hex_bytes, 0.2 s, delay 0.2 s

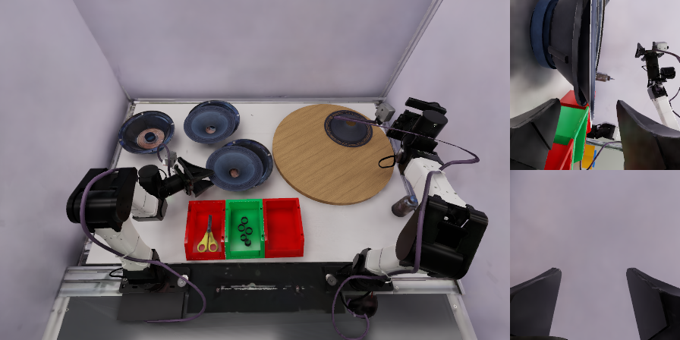R 520 584 541, 37 23 90, 12 -97 20, 70. L -151 755 422, 79 18 59, 13 -98 12, 58. Camera 856, 0 86 51, 100 0 0

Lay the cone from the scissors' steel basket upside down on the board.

80080080080080080030E7FC80180280080080055F
